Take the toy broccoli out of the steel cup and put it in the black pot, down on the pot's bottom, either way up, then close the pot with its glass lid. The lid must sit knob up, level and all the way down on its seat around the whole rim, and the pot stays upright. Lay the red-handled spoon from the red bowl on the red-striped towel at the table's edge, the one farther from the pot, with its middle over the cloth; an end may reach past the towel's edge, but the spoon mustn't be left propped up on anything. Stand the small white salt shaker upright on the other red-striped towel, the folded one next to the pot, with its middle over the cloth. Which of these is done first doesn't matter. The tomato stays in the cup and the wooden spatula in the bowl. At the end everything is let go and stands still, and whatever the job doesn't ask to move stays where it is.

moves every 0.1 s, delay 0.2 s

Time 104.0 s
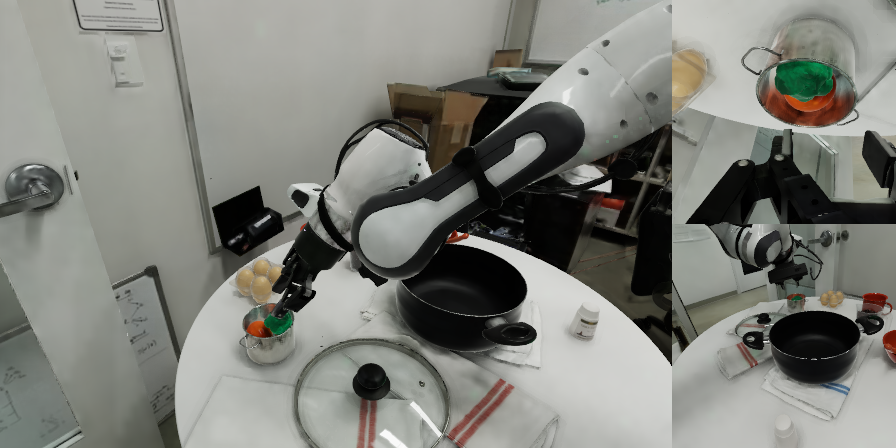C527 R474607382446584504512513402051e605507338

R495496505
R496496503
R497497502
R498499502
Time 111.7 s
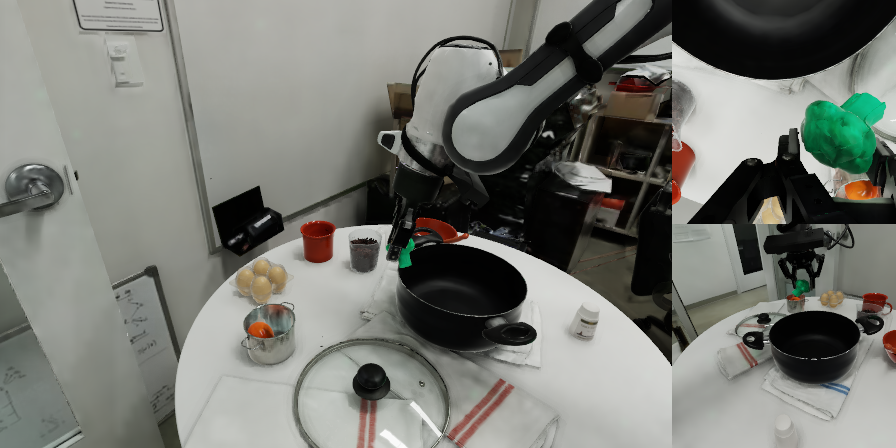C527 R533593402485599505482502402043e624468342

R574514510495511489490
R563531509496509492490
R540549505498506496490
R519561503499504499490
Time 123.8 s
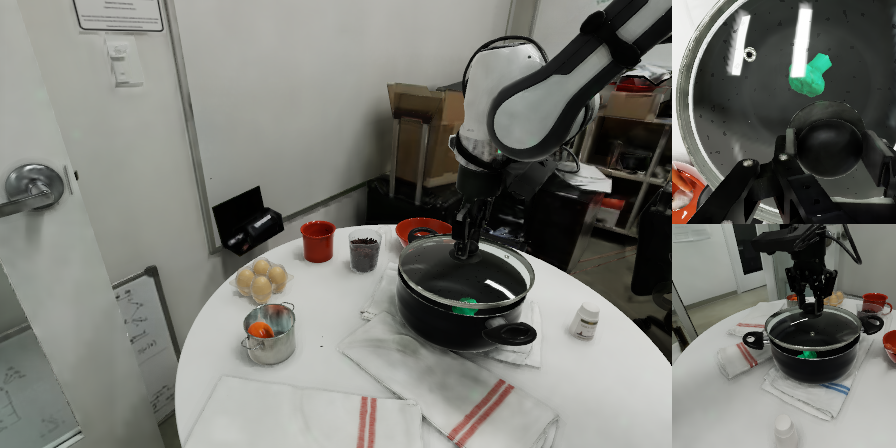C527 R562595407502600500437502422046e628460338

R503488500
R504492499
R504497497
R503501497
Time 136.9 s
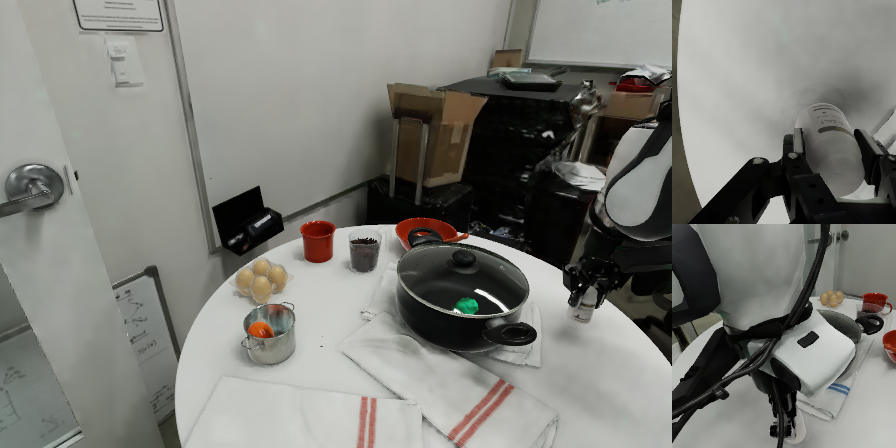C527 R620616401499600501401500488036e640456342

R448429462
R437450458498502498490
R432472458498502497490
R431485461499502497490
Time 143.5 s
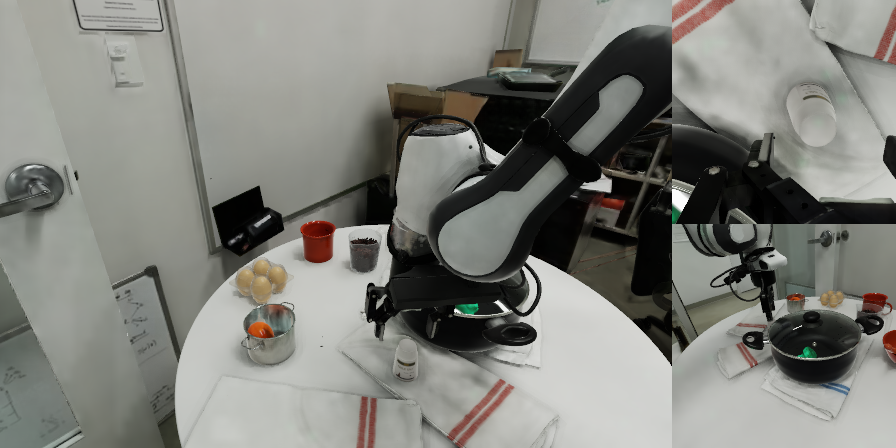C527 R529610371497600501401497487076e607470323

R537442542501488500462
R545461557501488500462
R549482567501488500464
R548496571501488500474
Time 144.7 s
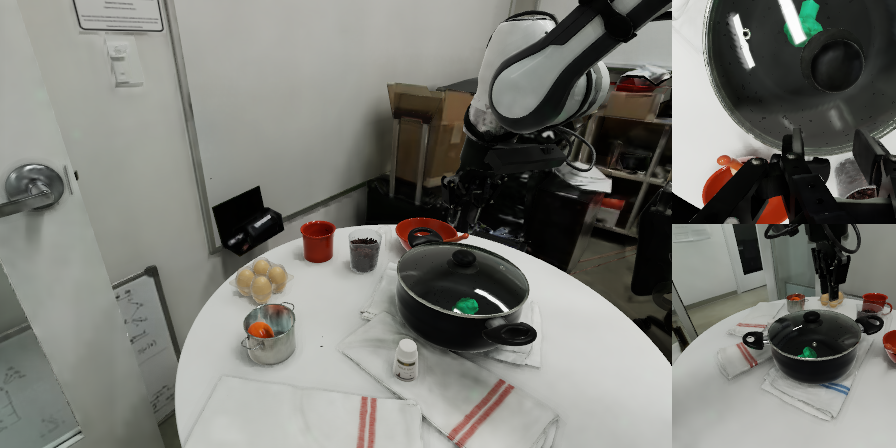C527 R564586424491599507408494461038e630459339

R520524570499489504500
R516534562499490504500
R507542546499491504500
R501545534499492504500
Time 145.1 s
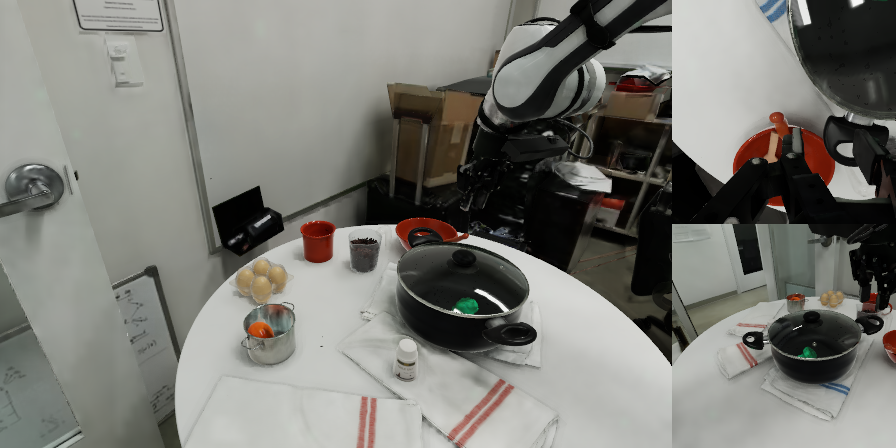C527 R575590443488599507412493453038e634468348

R495539523499494504500
R493530518499495504500
R492517516500497504500
R492509514500497504500
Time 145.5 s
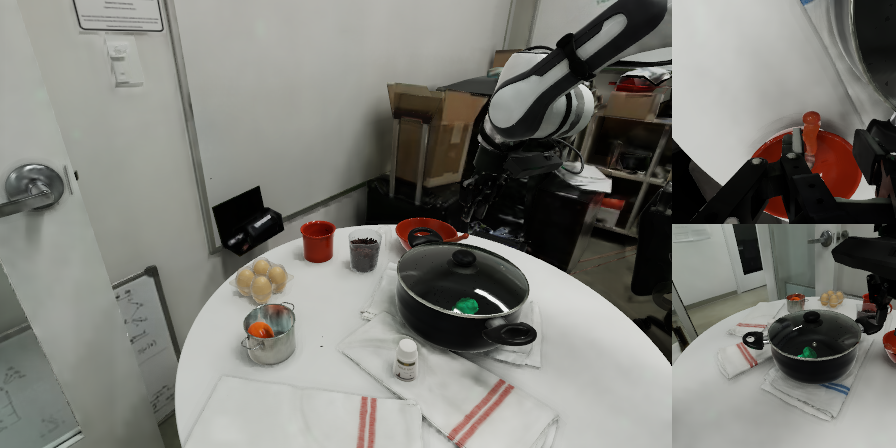C527 R577601448487599505415492448038e635477354

R494504513500498503500
R495503511500498503500
R496503510500498503500
R497504509500498503500
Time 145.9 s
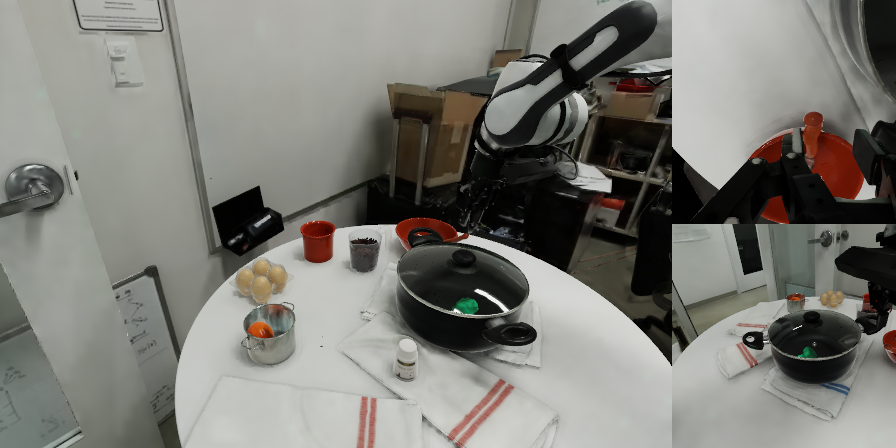C527 R576602450487599506415492447038e635480356

R497504508
R498504507
R498502504
R498500501
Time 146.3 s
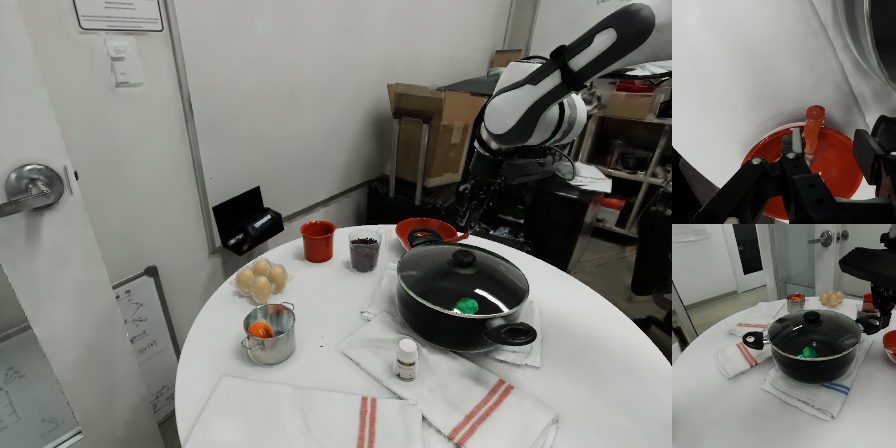C527 R576603452484599506416490446038e636481357

R499499499
R499498498
R501498497
R502499497
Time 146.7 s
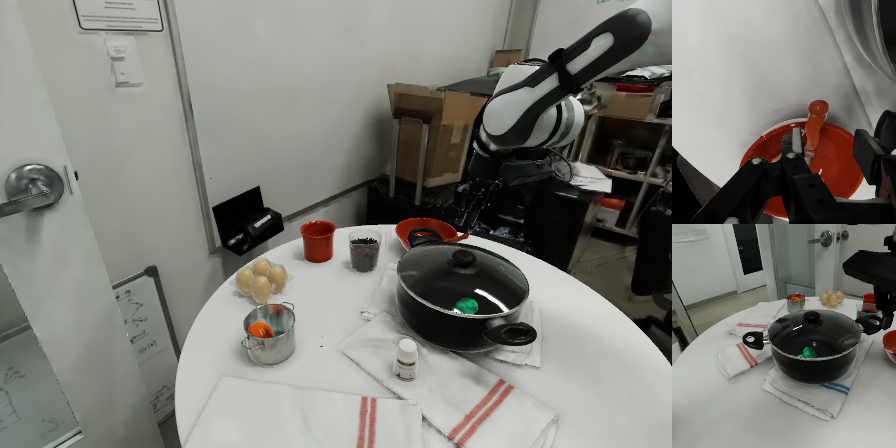C527 R575603453483598506417489446038e636483357

R502499497
R502499498
R502499498
R501498498
R501498499
R500509500
R498519502
R496530503
R493539505
R492537507
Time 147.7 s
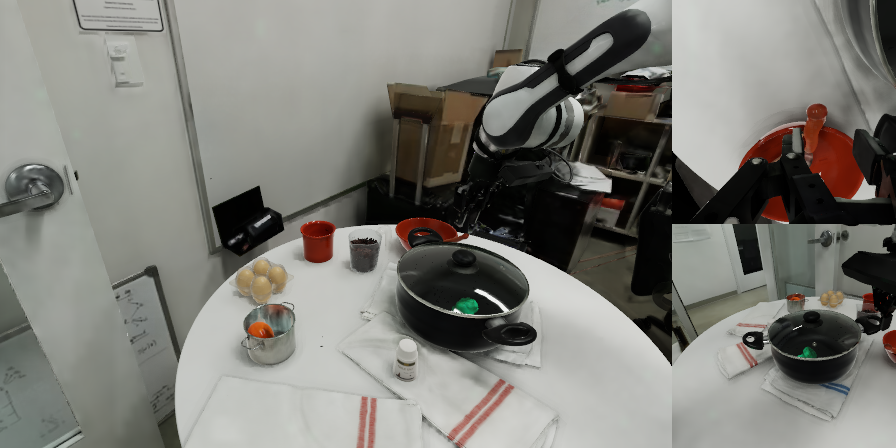C527 R575606451484599504417489446038e636485358

R491532510
R492522511
R493512512
R494507511503501500500
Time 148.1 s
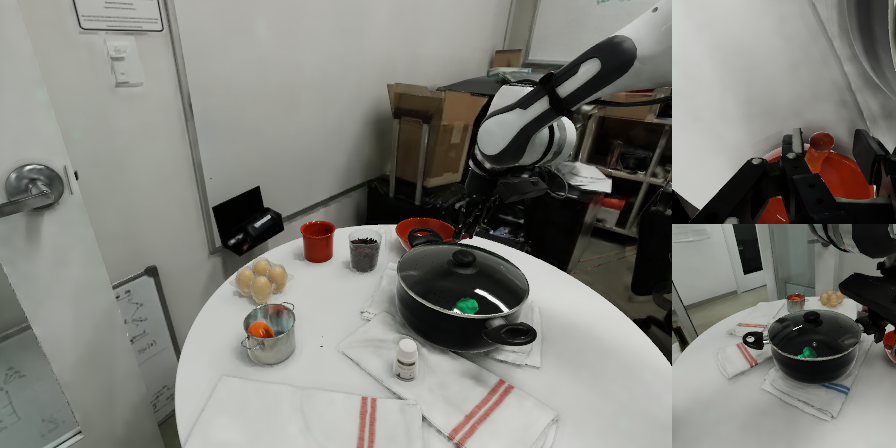C527 R575615451484599503417488446038e635490359

R495504510
R496504508
R497505507
R498505506
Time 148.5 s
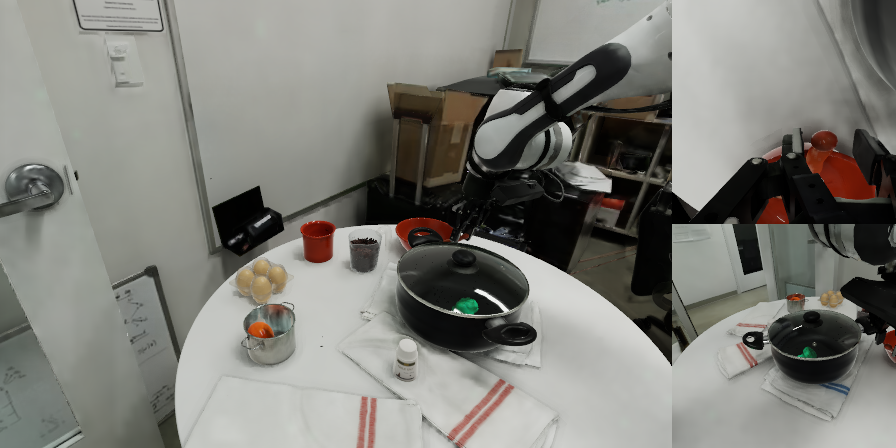C527 R574615452484599504417488446038e634493359

R499505504
R499503503501501500462
R500501502501501500462
R500499502501501500465
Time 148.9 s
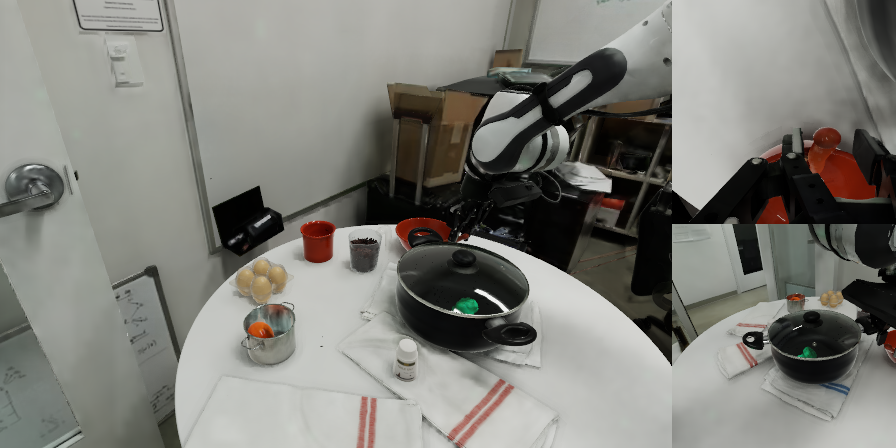C527 R573617453484599505417489446035e634494359

R501498501500501500474
R501498500500500500482
R501499499500500500484
R501499499500500500484
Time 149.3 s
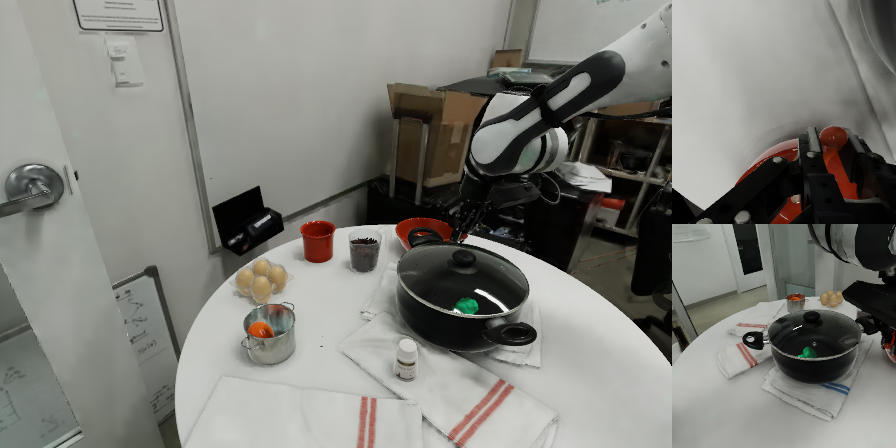C527 R573617454484599506416489446016e633495359

R501499499500500500484
R501499498
R501499498
R501499498
R501500498
R501500498
R501500498
R501500498
R501499498
R501499498
R501498499
R501498499
R501498499
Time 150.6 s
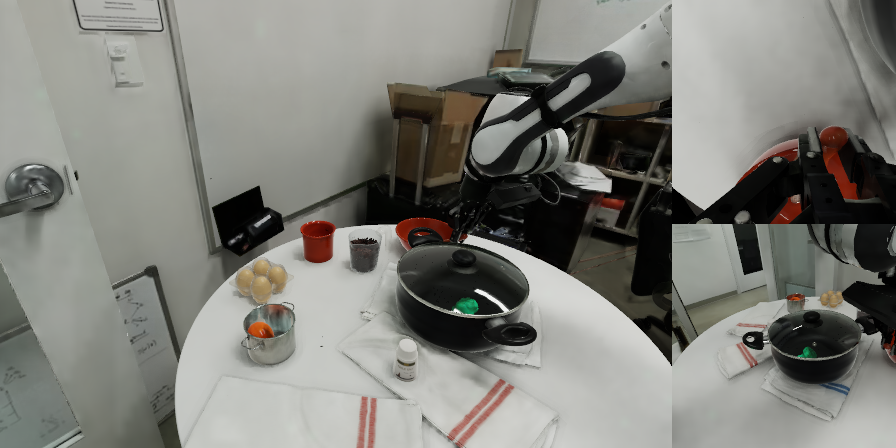C527 R573617454484599506416490446016e633495359

R501498499
hold
hold
hold
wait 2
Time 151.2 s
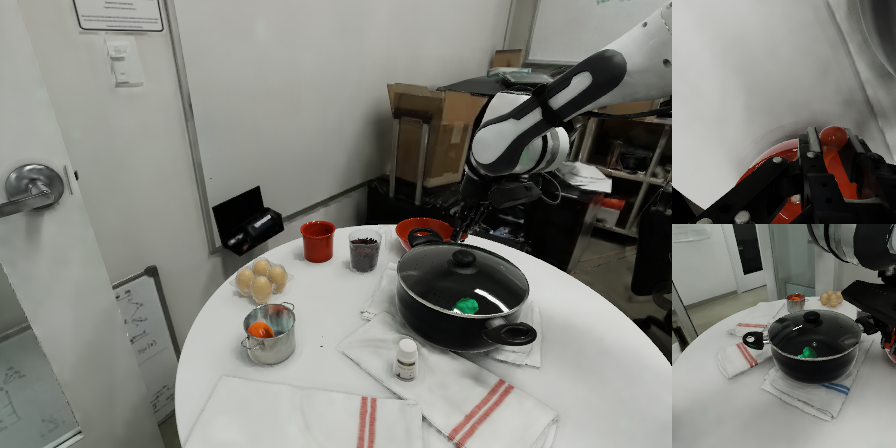C527 R573616453484599506416490446016e634493359

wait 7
R501491497
R502481494
R505467489
R507455486
R509444481502496503490
R511436477504492506490
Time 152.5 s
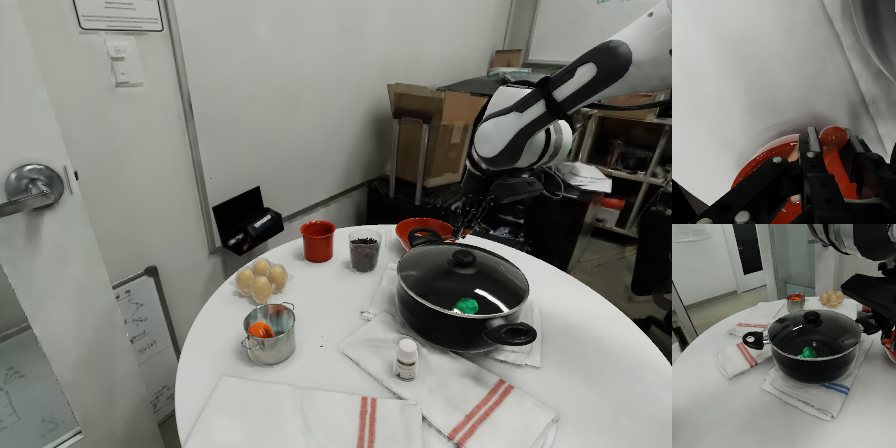C527 R573610452484599506416489446016e635487358

R507432465506487509490
R505430455507484511490
R490446439508482512490
R478462428508482513490
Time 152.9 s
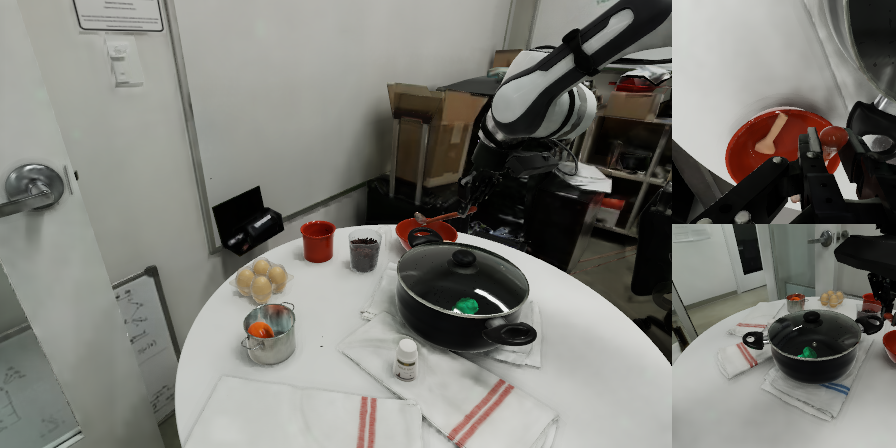C527 R573592447476597509422486439016e641472354

R467483422509482513490
R461497422509482513490
R460506427508486510490
R461508433507490508490
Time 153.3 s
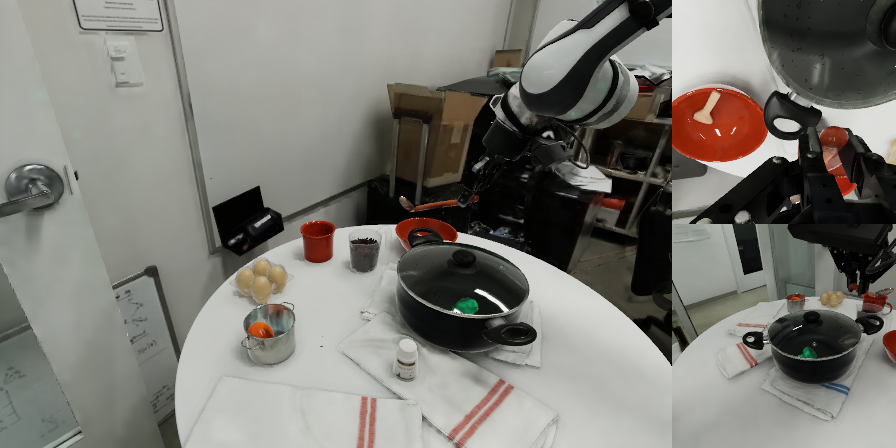C527 R561582426461591511437482424016e647459348

R460508437506493506490
R458507439505494505490
R456507441505495504490
R454508442504496504490
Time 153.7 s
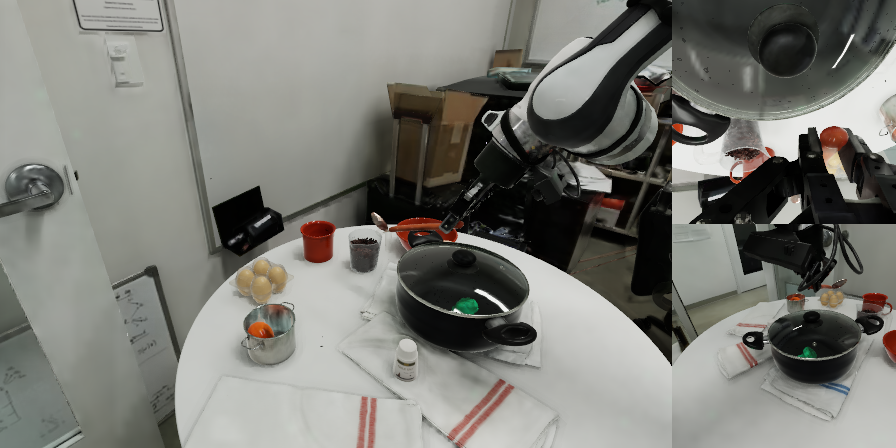C527 R548585403453588511447482417016e645457345

R452509443504497505490
R451510443503498505490
R450512444503498505490
R449514445503499505490
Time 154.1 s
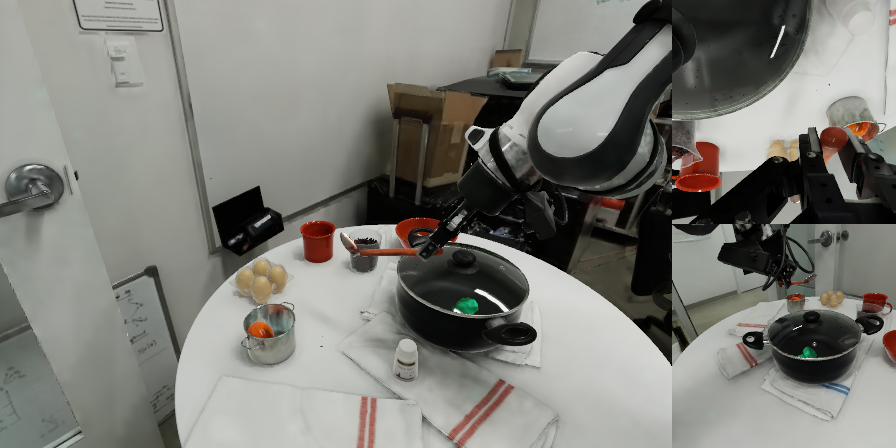C527 R533585382448585510455483412016e636457341

R449515446503499505490
R449517448503499504490
R449522450504499504490
R447527453504499504490
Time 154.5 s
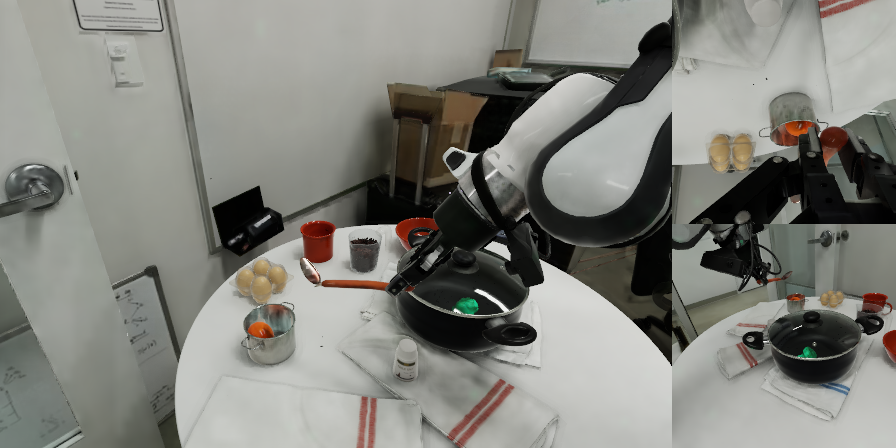C527 R518587360444582509461483409016e625460336

R449542460504499505490
R453556467504499505490
R466573486504500505490
R477586502504500505490
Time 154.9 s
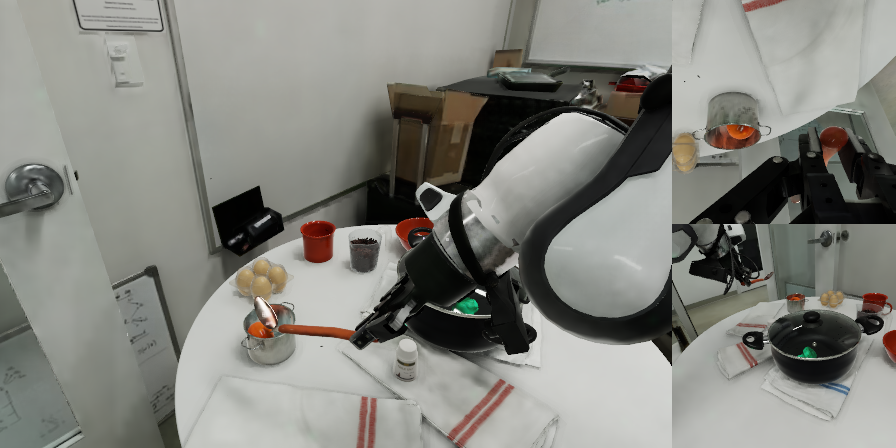C527 R506593341440579507468484407016e613468330

R485585514505499505490
R489580520505499504490
R490565521504500503490
R490552519504501503490
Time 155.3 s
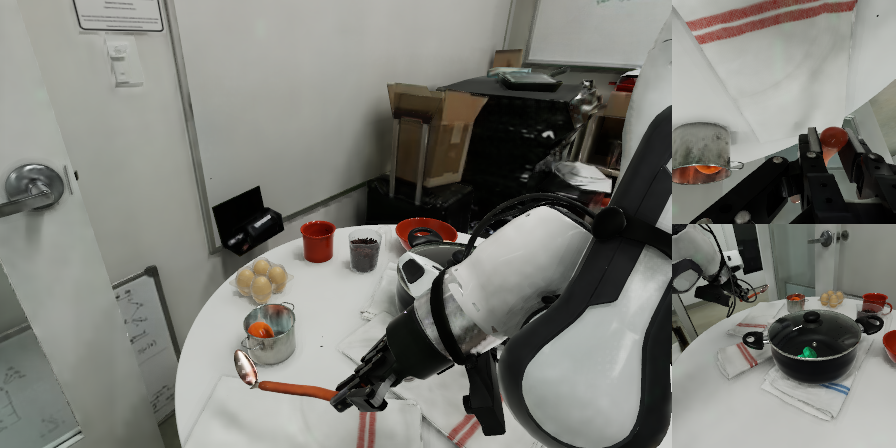C527 R502614337437577506470484406016e605485332

R490538517504501502490
R491531516504501502490
R493527515504500501490
R495525514504500501490
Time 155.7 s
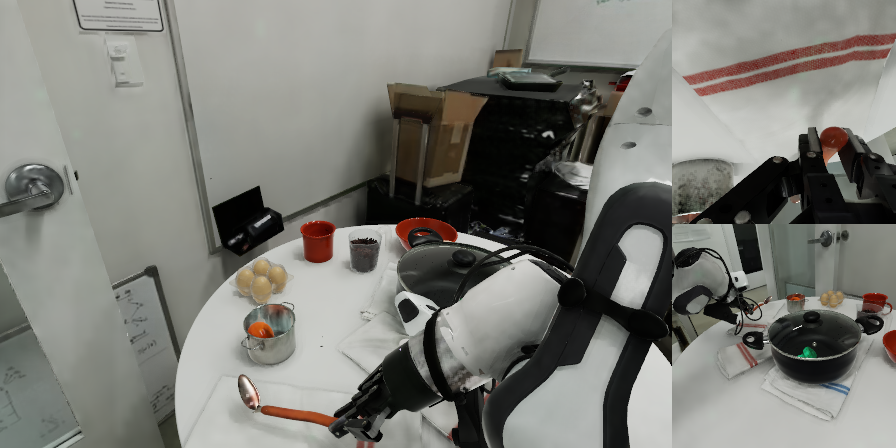C527 R501625338436576507470483406016e603497334

R496521513504500500490
R498518513504500500490
R498515513505500500490
R498514512505500500490
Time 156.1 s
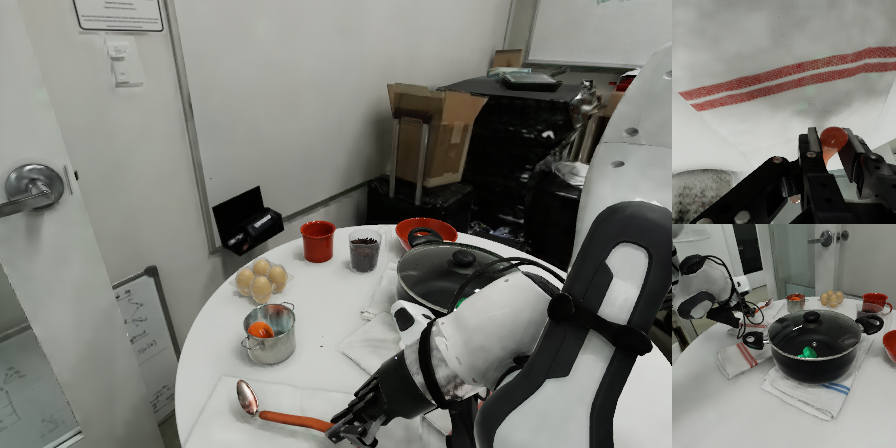C527 R500628338435576507470482406016e603501334

R498513512505500500529
R499513511505500500529
R499512510504500500528
R499509506503500500520
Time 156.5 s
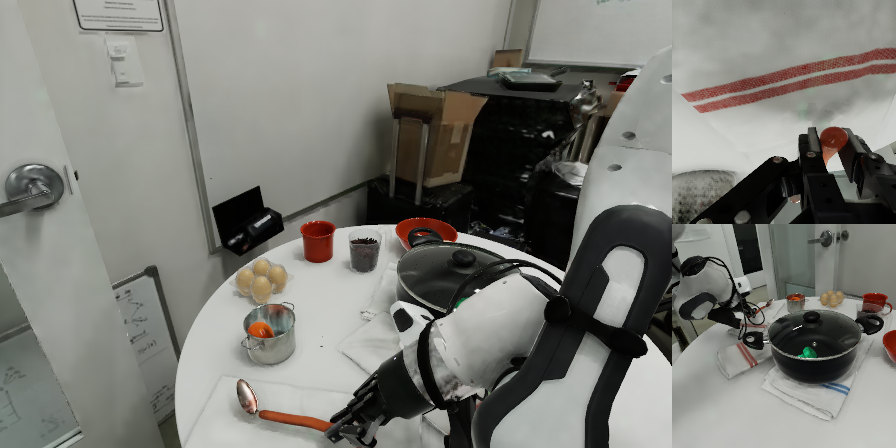C527 R500629340435576508470484406025e603503334

R499505503501500500512
R499501501
hold
R500497500
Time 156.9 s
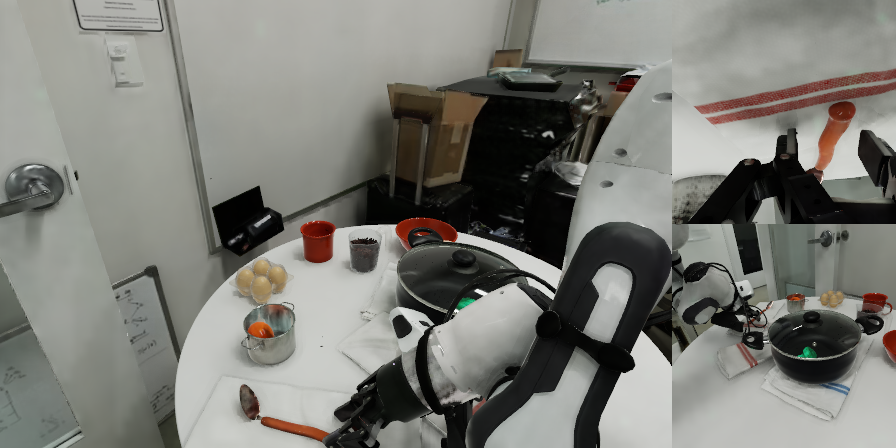C527 R500632341435576509470486405045e602505334

R501498500
R501498499
R502498499
R502498499
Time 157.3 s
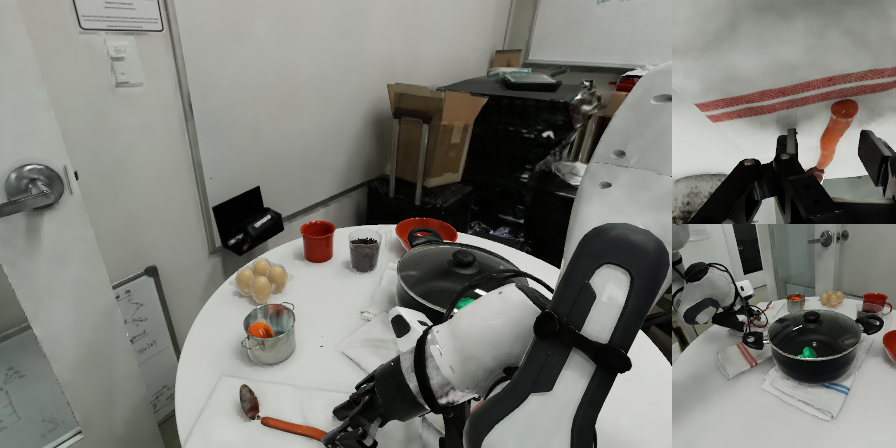C527 R499631342435575510470486405045e602505334

R502498499
R502498499
R502498499
R502499499
R502499499
R502499499
R502499499
R502500499
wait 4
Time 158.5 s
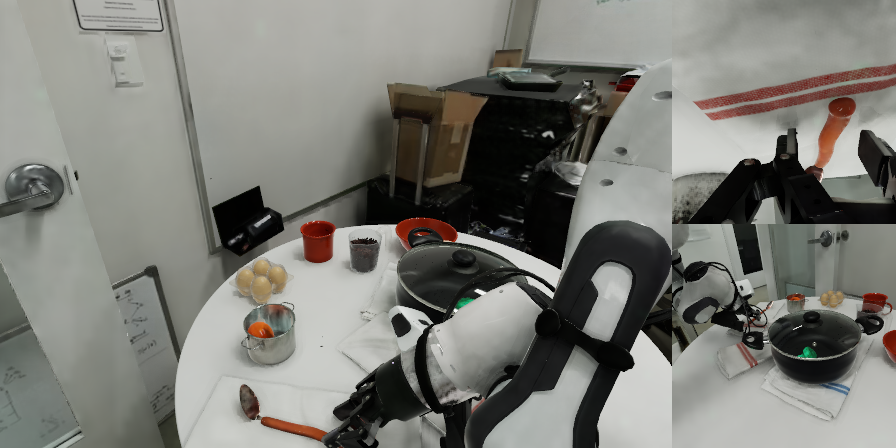C527 R500631341435576509470486405045e602505334

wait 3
R505493499
R511486498
R520472497
R528460496
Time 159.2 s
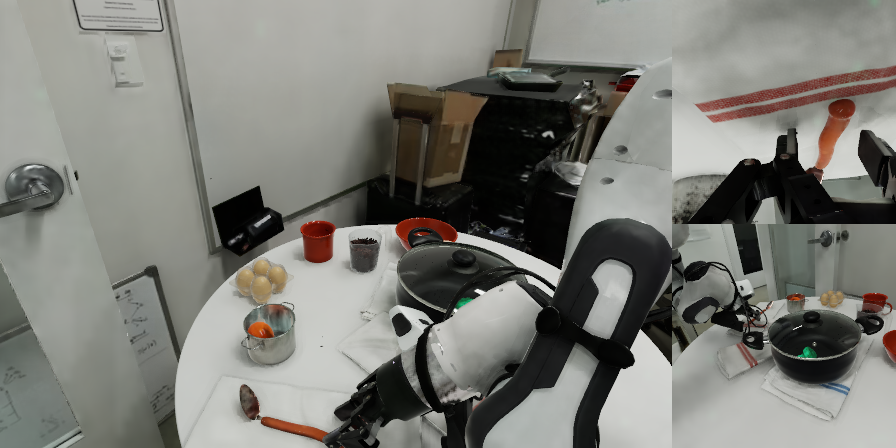C527 R501631341436576509470486406045e603503335

R532446493
R534437491
R532435489
R530437489e516430482
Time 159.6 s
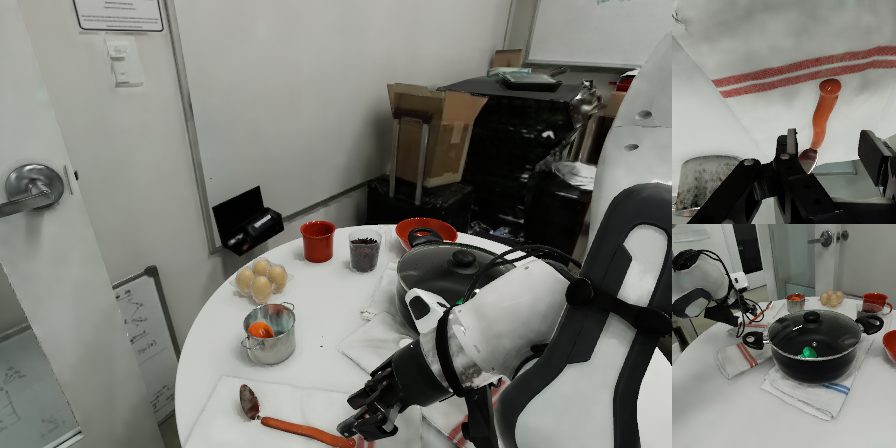C527 R507619340435576508471486405045e606492336

R526446490e514440480
R522454492
R516466494
R510475495
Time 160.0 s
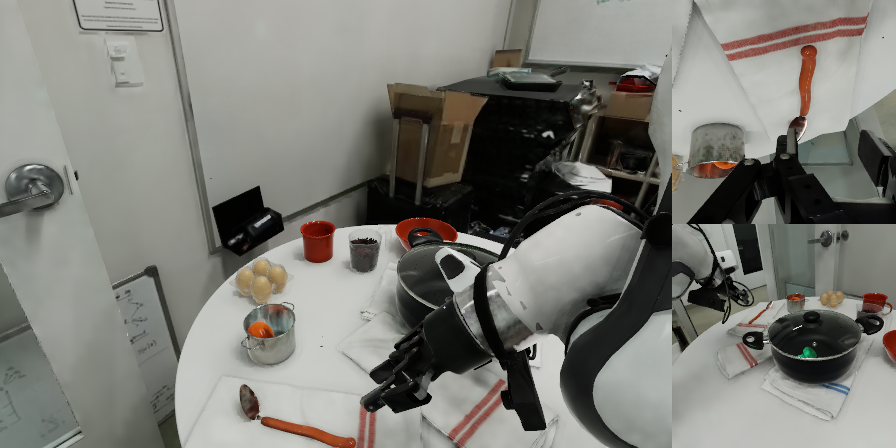C527 R514604337436576508470485406045e611476333

R505485497
R501491498
R498495500
R496496500
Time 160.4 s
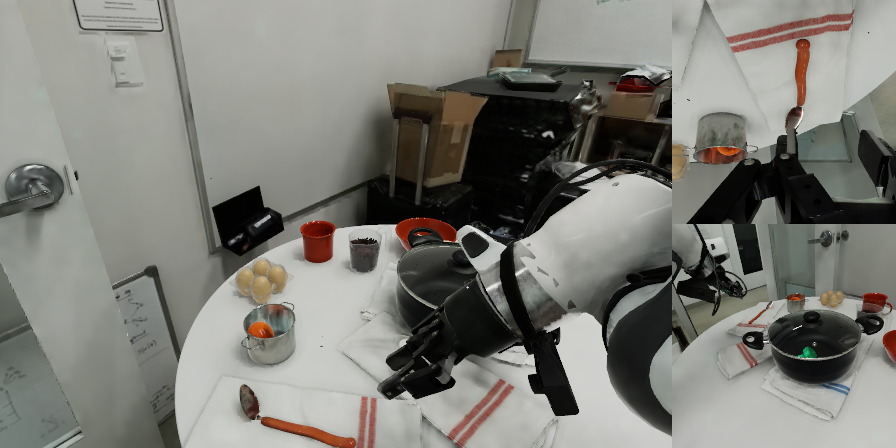C527 R517598336437577509470486406045e613469331

R495496501
R494496501
R494496501
R494497500
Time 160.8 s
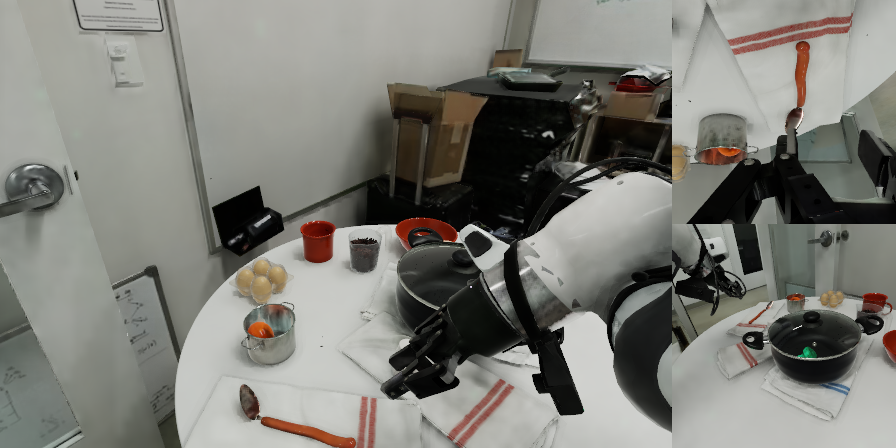C527 R518598336437577509470486406045e613468331

R495498500
R496499500
R497500501
R498500501
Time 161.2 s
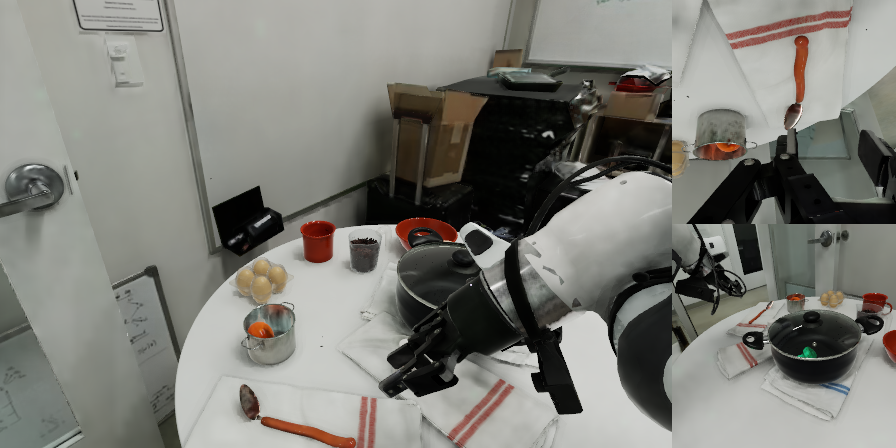C527 R517597336436576509470486406045e613468330

R498501501
hold
hold
hold
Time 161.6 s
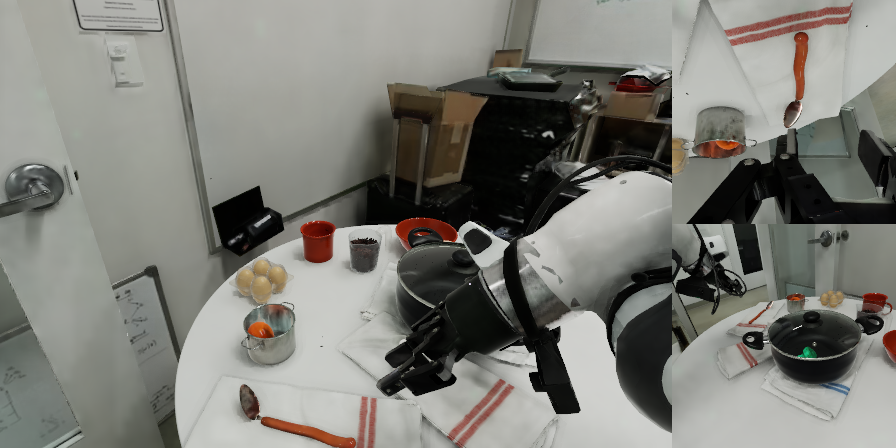C527 R516597336435576509470486406045e613468330

R500502500
R500502500
R500502500
R500502500
R500502500
R500502500
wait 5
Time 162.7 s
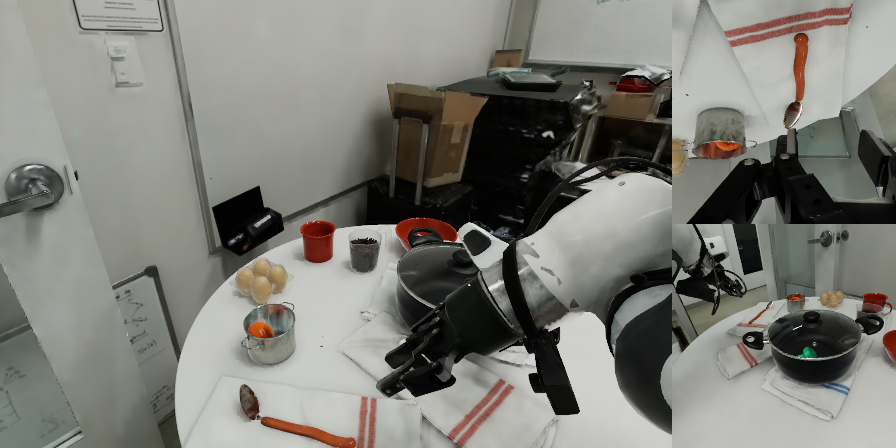C527 R516597336435576509470486406045e613468330

hold
hold
hold
hold
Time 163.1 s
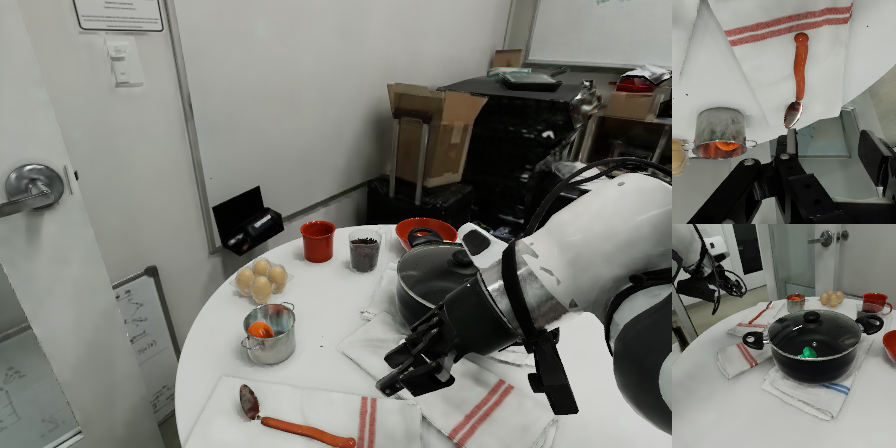C527 R516597336435576509470486406045e613469330

done
